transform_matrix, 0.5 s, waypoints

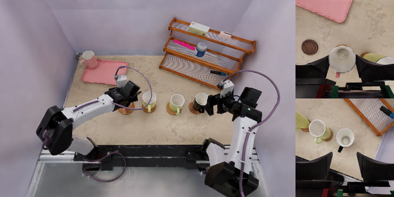R 226 -336 177, 71 26 -66, 34 -94 -1, 85. L 301 143 110, 70 18 -69, 25 -97 0, 82. Camera -109 11 851, 48 -1 -88, 0 -100 0
right matrix: 0.619 0.340 0.708 0.226 0.216 -0.940 0.263 -0.336 0.755 -0.010 -0.655 0.177; gripper: 0.085
left matrix: 0.671 0.254 0.696 0.301 0.179 -0.967 0.180 0.143 0.719 0.004 -0.695 0.110; gripper: 0.082

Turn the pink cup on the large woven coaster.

right matrix: 0.620 0.340 0.707 0.225 0.215 -0.940 0.264 -0.336 0.754 -0.011 -0.657 0.177; gripper: 0.086
left matrix: 0.681 0.252 0.688 0.298 0.169 -0.968 0.187 0.144 0.713 -0.011 -0.701 0.096; gripper: 0.086
